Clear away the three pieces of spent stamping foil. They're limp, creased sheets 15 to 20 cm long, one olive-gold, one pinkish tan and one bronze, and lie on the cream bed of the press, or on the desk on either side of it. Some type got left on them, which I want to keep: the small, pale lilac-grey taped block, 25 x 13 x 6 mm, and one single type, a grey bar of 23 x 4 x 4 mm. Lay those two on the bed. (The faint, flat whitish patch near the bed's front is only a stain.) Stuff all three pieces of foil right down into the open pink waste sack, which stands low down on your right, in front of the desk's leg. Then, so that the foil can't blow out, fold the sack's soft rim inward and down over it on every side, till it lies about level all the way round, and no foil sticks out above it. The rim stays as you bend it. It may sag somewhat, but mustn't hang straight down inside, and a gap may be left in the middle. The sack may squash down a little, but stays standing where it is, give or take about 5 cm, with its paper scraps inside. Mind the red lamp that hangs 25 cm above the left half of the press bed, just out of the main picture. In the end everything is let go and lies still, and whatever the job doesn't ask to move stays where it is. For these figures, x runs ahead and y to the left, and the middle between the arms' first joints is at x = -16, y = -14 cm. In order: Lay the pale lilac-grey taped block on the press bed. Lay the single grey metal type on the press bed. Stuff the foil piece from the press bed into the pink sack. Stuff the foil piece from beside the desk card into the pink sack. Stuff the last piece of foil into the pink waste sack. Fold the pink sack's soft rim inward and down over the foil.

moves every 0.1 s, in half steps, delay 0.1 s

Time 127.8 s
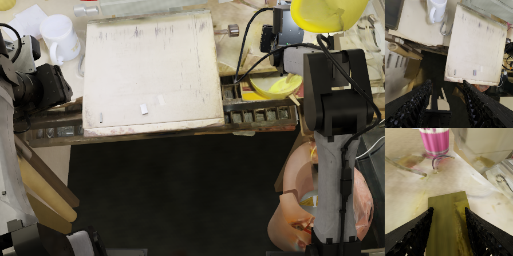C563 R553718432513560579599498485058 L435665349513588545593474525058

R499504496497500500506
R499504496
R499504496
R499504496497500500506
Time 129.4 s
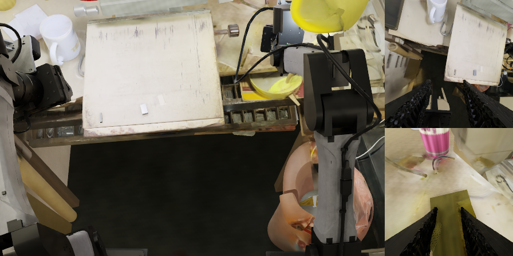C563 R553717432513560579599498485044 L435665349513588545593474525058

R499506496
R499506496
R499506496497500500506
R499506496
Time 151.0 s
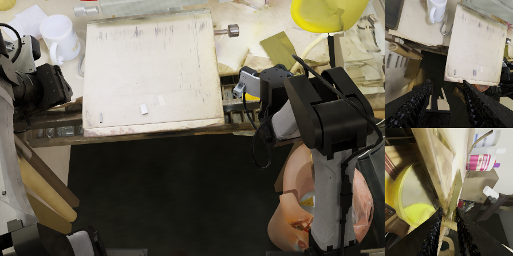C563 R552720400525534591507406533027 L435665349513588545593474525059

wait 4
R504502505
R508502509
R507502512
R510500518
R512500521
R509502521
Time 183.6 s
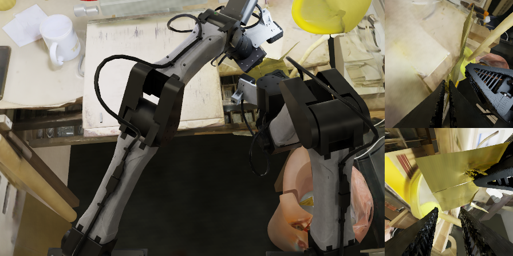C563 R551723395525536590508407535042 L543714402552582524549494413009

R498478437487502519500 L480438501508492506500
R507484435477500526500 L467426494506490501500
R512486426471496534500 L453420474504494492500
R509488428468492539500 L450388471508498481500
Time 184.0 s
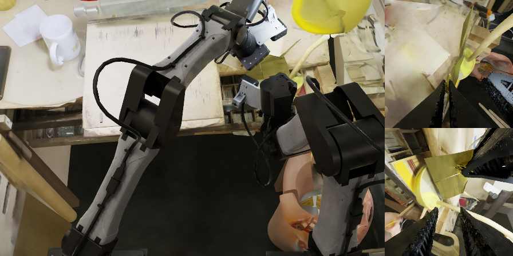C563 R550713386520540589516409537042 L542711401547584527551499414009

R510512440468492534500 L462380485514500476500
R507524432461490534506 L475372485517510468500
R504524422458486540506 L481386467518520465500
R502520426462488536505 L488420463511520473500
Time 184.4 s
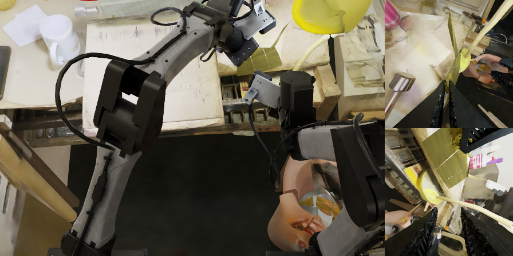C563 R552705380509549587530416544046 L535699398552579531552499414009

R498520440467490529500 L498436476509516480500
R490538449469490522500 L508446491509512485500
R493542457470492517500 L504460489504510489500
R497528464477494516500 L500462487502508490500
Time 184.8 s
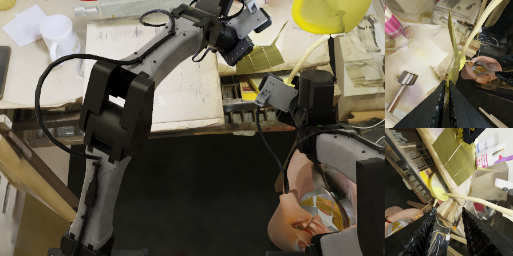C563 R552702373498557582539425553049 L534695396558575531548499412009

R499518470481496515500 L500462487502508490500
R498512473484496515500 L497464490504506492500
R498512478486498511500 L498470494503504495500
R497512484489498509500 L497484497
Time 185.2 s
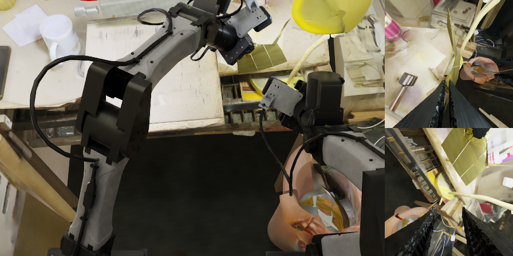C563 R552702369493562578542431558049 L534691395562573530545498411009

R497514490489498506500
R499514493491500505500 L499508498
R499512496493500504500 L497510500
R500508497495500504500 L497508500
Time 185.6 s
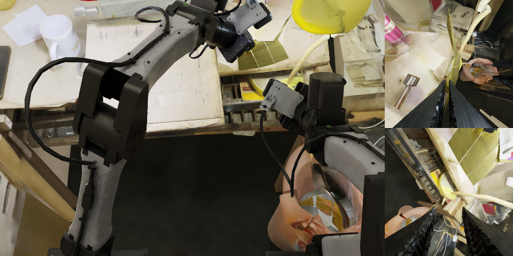C563 R552703367491564577543433560049 L534689394563571530544498410009

R500506500 L497510500
R501504502 L498508501
R498504501 L500508500
L500508500
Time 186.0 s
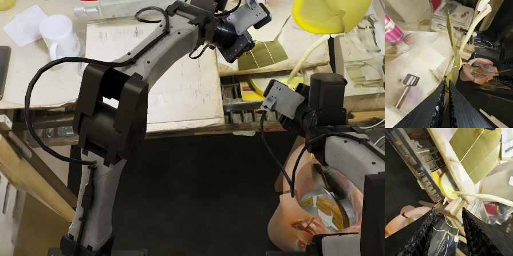C563 R552704367490564576544434561049 L534689394563572530544498410009

L500506500
L500506500
L498506501
L500506500
L500506500
L498506501
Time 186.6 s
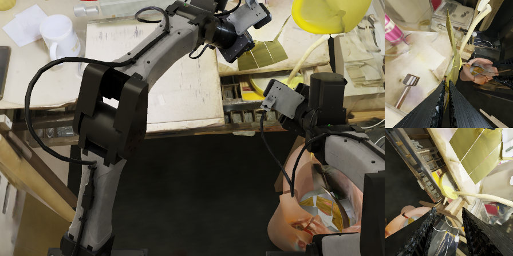C563 R552704367490565576544435562049 L534689394563572530544498410009

L500506500
L500506500
L500506500
L500506500
L498506501
L500506500
L500506500
L498506501
L500506500
L500506500
R512482483493496511500 L500500474503512495500
R521466462486492524500 L501496450509526485500
R528448443481486534500 L501484429514538479500
R519438428479478538500 L510438427525546467500
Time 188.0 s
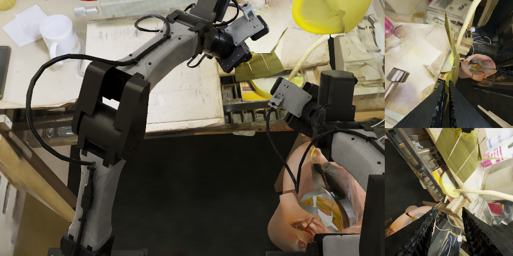C563 R554703366488567574547439563049 L533695391563574526542496409009

R504444417474470541500 L520400440533546458500
R495456409469468544500 L524404441531548456500
R482460414468468547500 L528412449528546452500
R470460422470468548500 L529420453524546450500
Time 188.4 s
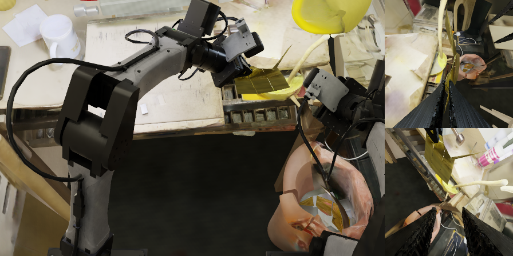C563 R563689359472568568555454570049 L533693378576563514522496402009

R460464435469470551505 L527420454521544447500
R457468445466472553505 L527418454520544445500
R455468451466476553500 L526418453519542448500
R455464457471480550500 L524422457518540452500
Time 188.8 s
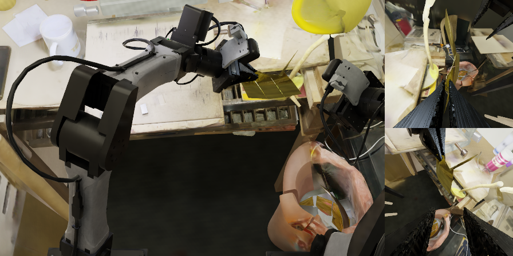C563 R563681355452567556555473579053 L536689373588547502504497400009

R457468457474484544500 L520432461516534456500
R463478461479488535500 L512446470512526467500
R468480464483490532500 L508460472508522472500
R471480467484492528500 L505464475507520477500
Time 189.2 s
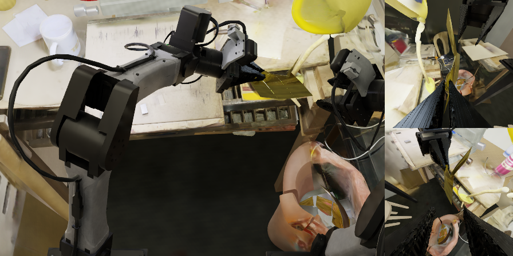C563 R561676354440564548553487584053 L539684369594533494493502400009

R473478473484492528500 L505470475505520478500
R474476475484494528500 L504476473502520480500
R475476476484494528500 L505482475499520480500
R476478473484494528500 L504488473498520481500
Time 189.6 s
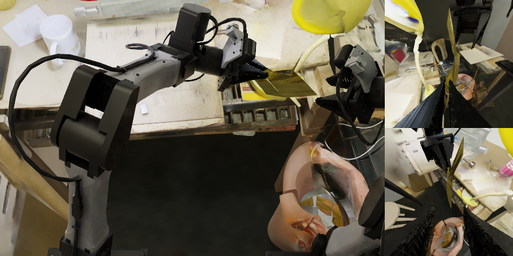C563 R560673353433561543552496585053 L540679367596524488486508401009

R478482474488496523500 L502496477497516487500
R478488474488496520500 L500498482497512490500
R481492474490498516500 L500498484496510493500
R482492478491498515500 L500500484496508495500
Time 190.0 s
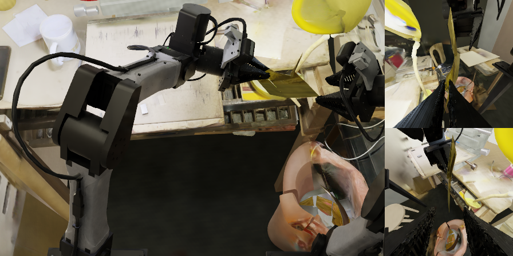C563 R559671352430559541551501586053 L540677366597519484482509402009

R484492480493498514500 L499504486496508495500
R484492480493498514500 L500504487496506495500
R488494482493498514500 L501504489496506498500
R490496485493498511500 L499502493
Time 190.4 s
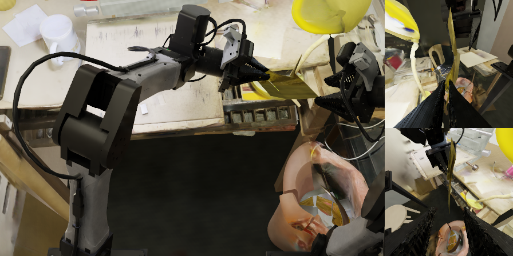C563 R558670351428557540550503586053 L540677364597517482481509402009

R492500491495500507500 L500500497
R495500494
R497502497
hold
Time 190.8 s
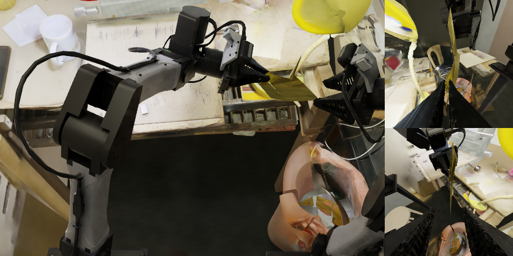C563 R557670350426555538550507586053 L540678364597517481479508403009

hold
hold
hold
L501496502
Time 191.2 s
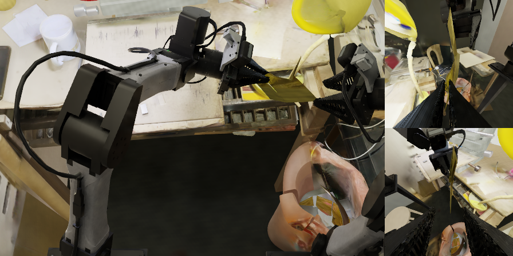C563 R557670350426555538550507586053 L540678363597517480479506402009

L501494502
L501496502
L501496502
L501496502
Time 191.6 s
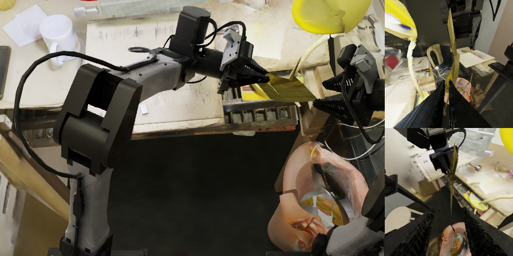C563 R557670349426555538550508586053 L540678364597517480479507402009

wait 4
R486510511
R472520523
R475518523
R476516530505500496496
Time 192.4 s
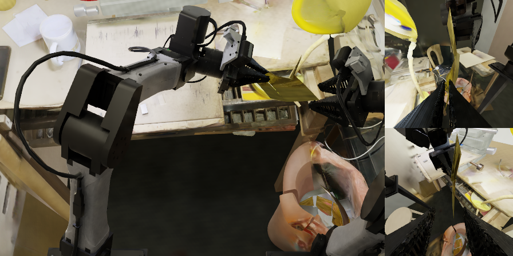C563 R555672350425555537550510586053 L540678364597517480479507403009

R481514534507502496500
R478516533506502498500
R487512529507502496500
R490508529507502496500
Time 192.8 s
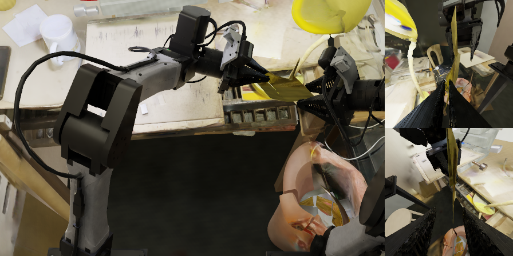C563 R550676352425555536550511586050 L540678364597517480479507403009

R490506526507502496500
R488506523507500496500
R489506522507500496500
R491506523506500495500
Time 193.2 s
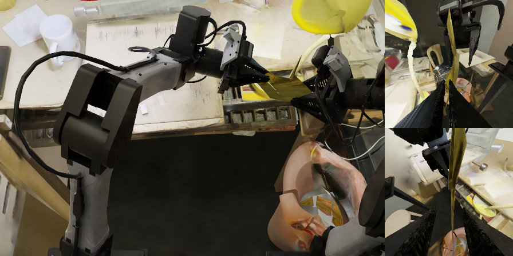C563 R548677354425555537550511586050 L540678364597517480479507403009

R491506523506500495500
R494506521506500495500
R498506517506502495482
R501506514506502495482
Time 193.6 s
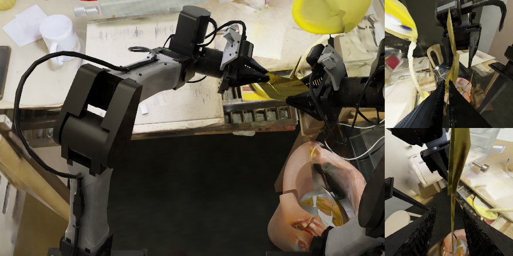C563 R546678356425555537550511586046 L540678364597517481479507402009

R503504513506500495491
R502500512508500494500
R502500512506500495500
R502500512506500495500
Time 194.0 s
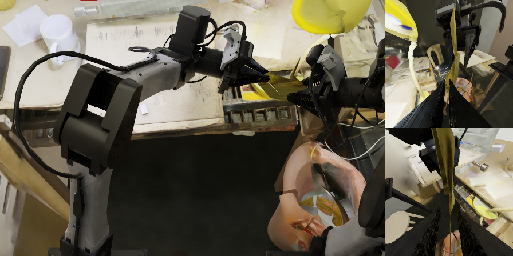C563 R546678356425555537551511586033 L540678364597517481479507402009

R502500509506500495483
R502500506503500495483
R503500503502500496491
hold
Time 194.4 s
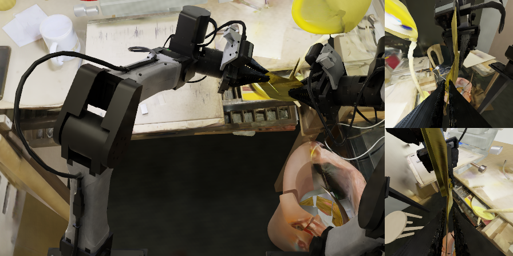C563 R546678357426555538551508586016 L540678364597517481479507402009

hold
hold
R501498502500500500484
R501498502500500500484
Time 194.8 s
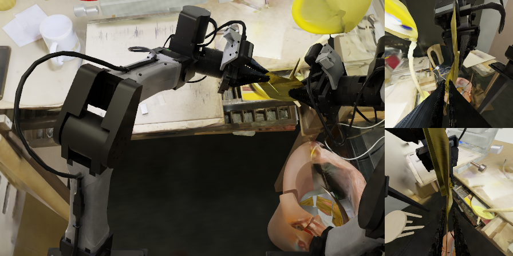C563 R546679357427556538551508586012 L540678364597517481479507402009

R500498500500500500493
R500498500500500500493
R500498500500500500493
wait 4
L500498500502500499519
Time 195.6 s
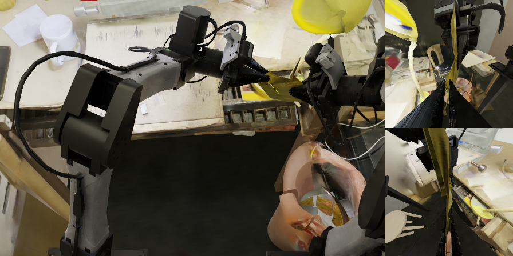C563 R546679357427556539551508586008 L540678364597517481479507402009

L500498500502500499519
L500498500502500499512
hold
hold
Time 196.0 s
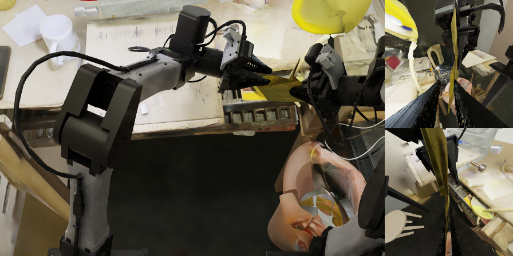C563 R546679357427556539551508586008 L540678364597517481479508402026

hold
L471494493
L443486490
L439486488
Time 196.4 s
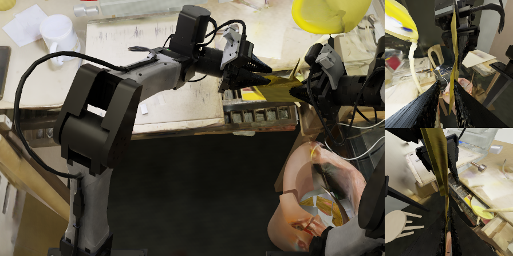C563 R546679357427556539551508586008 L539677364597517481479509403026

L432484473495492509507
L435490452491484520507
R524504485499504496493 L441498434488478530509
R550508470496510493493 L445502439491472536506
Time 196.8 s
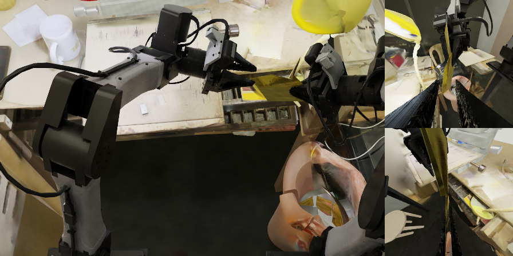C563 R546679357427556539551507586008 L532674362597519484482509402033

R553510464495510491493 L455514457489472534500
R562528452488516489493 L453528458486470537506
R557544443483518485493 L450536451484466541506
R544546446483514488493 L459536456485472535500
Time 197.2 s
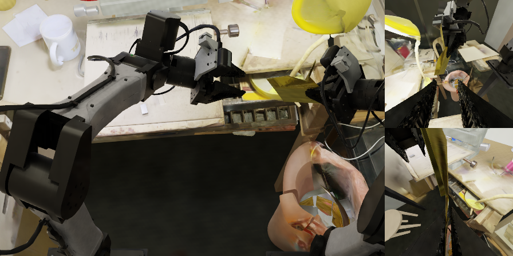C563 R555678355434559546558502582008 L525670354595533498495508400042

R538562446477520488493 L456526453486470537506
R535574448475526485493 L455526449483468540506
R542590447474536480493 L462534454481474534500
R551590458475542476493 L472532469483482524500
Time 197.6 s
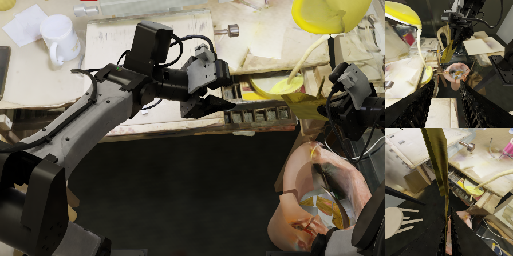C563 R561685348443568547566503575008 L519670348588546510507507401049

R559590465477546475493 L480538485485488517500
R563590469477548472493 L486540489486492514500
R564592471479550471493 L490534488488496510500
R564592471479550471493 L491528486489498509500
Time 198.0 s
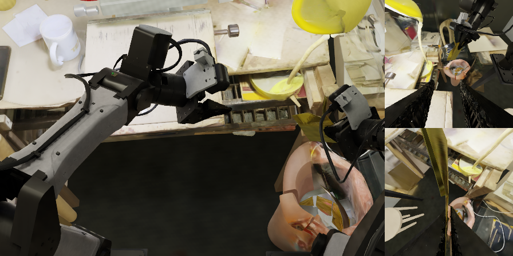C563 R567696342462579548580501560008 L517671346585551513512505401049

R564594474480550470493 L493522488491498508500
R561594476480548470493 L495514491494498505500
R558596479484542471493 L499506496
R553596483486536473493
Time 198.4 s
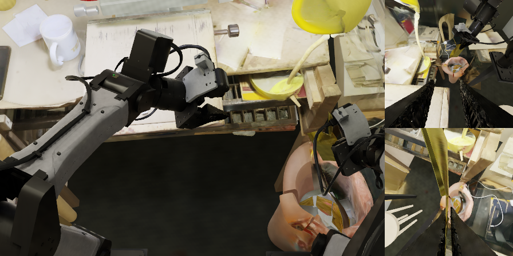C563 R574709338483588545591496542008 L516674345583554512514501401049

R551596484487532475493
R548602486485528476493 L500496500
R544604487487528477493 L500496500
R542604489488526476493 L500496500
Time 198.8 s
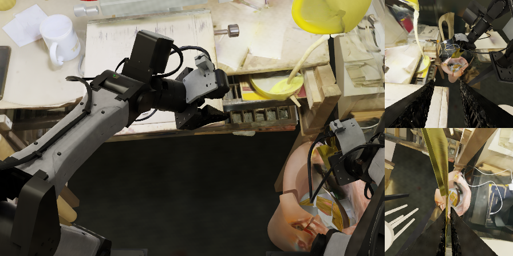C563 R579723336498592540595489530008 L516675345583555512514501401049

R534574491494522479493
R535570492495522478493 L500496500
R538574492494522477493
R536596484488524476493
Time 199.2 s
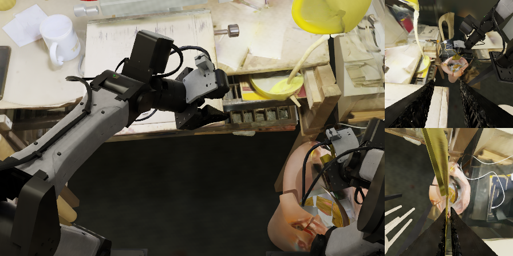C563 R582735335508593535596483522008 L516674345583555512514501401049

R528574480490520482493
R530568483494522479493
R535570487495522475493
R534590478490524475493
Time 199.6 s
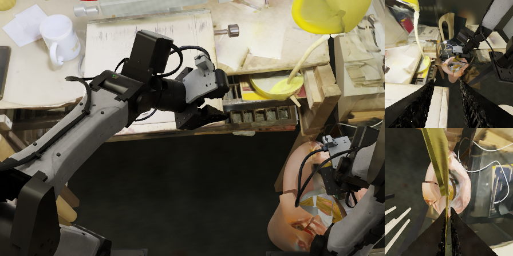C563 R586746335517594529596478516008 L516674345583555512514501401049

R529566479491520479493
R536558491497520477493
R542562504501520473493
R540584496496522473493
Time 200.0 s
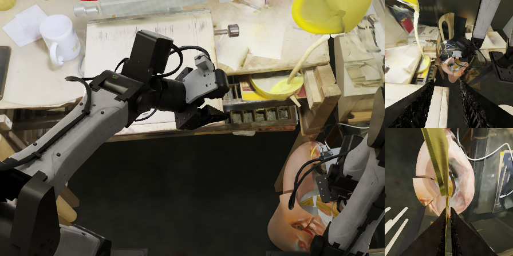C563 R588758332525594521595472510008 L516674345583555512514501401049

R530562486497518477493
R532556489501516476493
R535562495503514472493
R534584488500514472493
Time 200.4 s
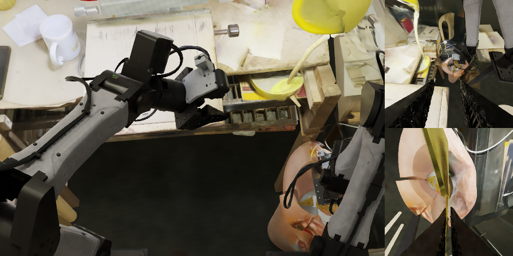C563 R591770333534592518593465505008 L516674345583555512514501401049

R526560481499512477493
R529554482501512476493
R531558488501512473493
R532582482499514470493
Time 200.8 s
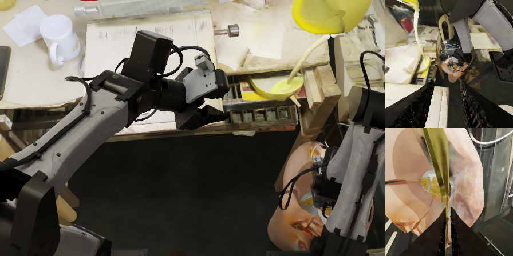C563 R595781335542589517590457502008 L516674345583555512514501401049

R522560469497512477493
R526556466497512477493
R531552472498512476493
R527550470495510478493
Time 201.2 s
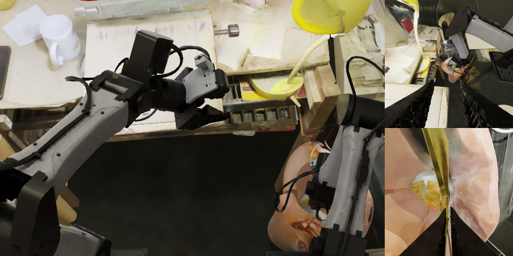C563 R598792337550585517586450499008 L516674345583555512514501401049

R526546463494510479493
R526540463493508482493
R524544457492508484493
R517532455491506486493
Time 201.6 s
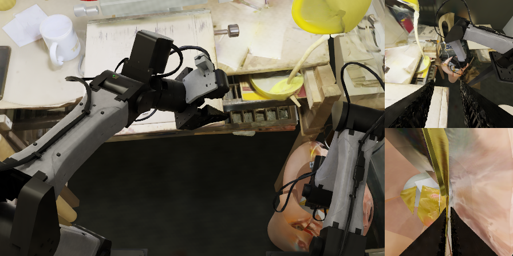C563 R601799339555582517583445496008 L516674345583555512514501401049

R516526453489506486493
R518524452489506486493
R518528449489506486493
R517526448488506489493
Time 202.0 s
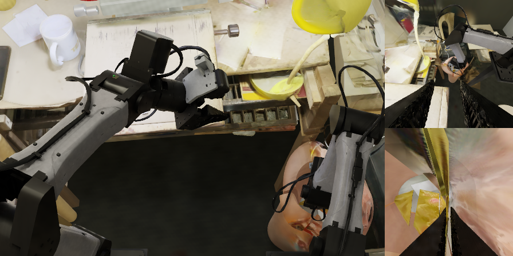C563 R602803340557580518582442495008 L516674345583555512514501401049

R515524446488506489493
R517524448488504489493
R515524449487504487493
R513520446488504489493
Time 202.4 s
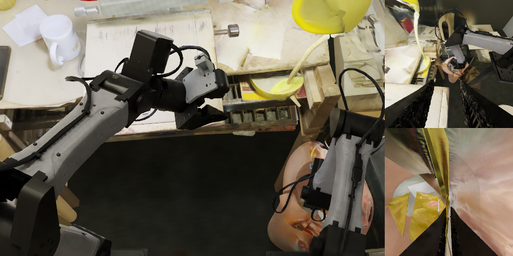C563 R604806340559579517581441495008 L516674345583555512514501401049

R510514446488504489517
R507510445488506492517
R507510445488506492513
R505510447488506492500
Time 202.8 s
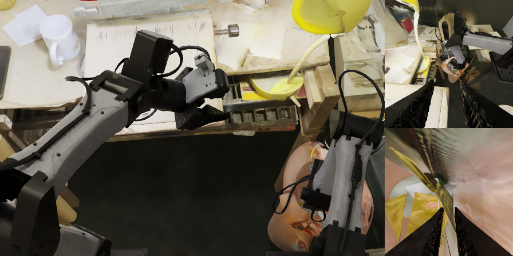C563 R604807340560578517580440495024 L516674345583555512514501401049

R505510447488506492500
R505508452489504493500
R504502471493502495500
R503498485
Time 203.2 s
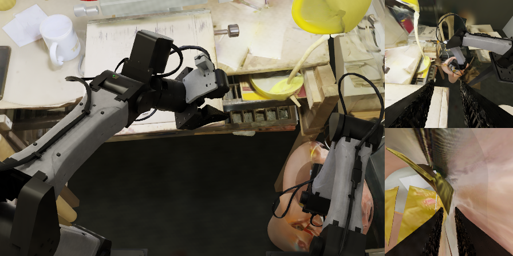C563 R605809336562577513578438496024 L516674345583554512514501401049

R498498491
R495500491
R496500493
R495502494
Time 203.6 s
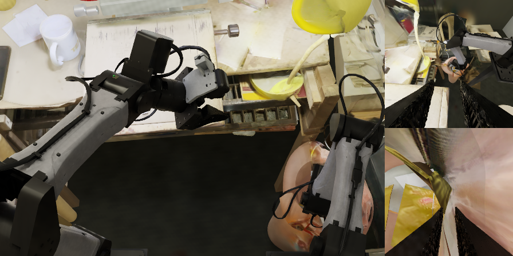C563 R606808335563576513577437495024 L516674345583554512514501401049

R496502495
R497502497
R497502497
R497502497
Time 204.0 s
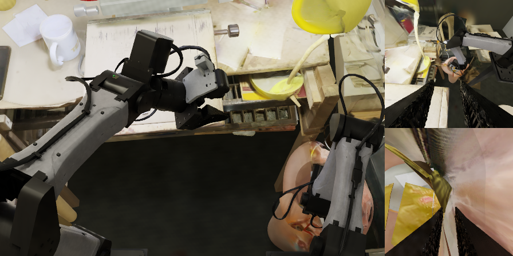C563 R606808335563576513577437496024 L516674345583554512514501401049

R497502497
hold
hold
hold
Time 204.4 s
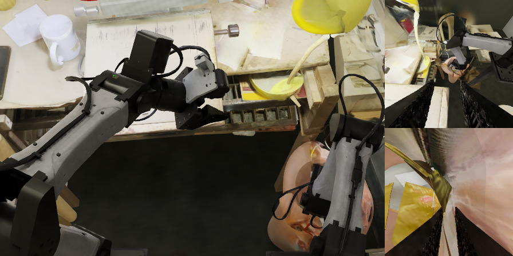C563 R606808334563576513577437496024 L516674345583554512514501401049

hold
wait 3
R482476497500496510500
R468450493501494520500
R466438502503490529500
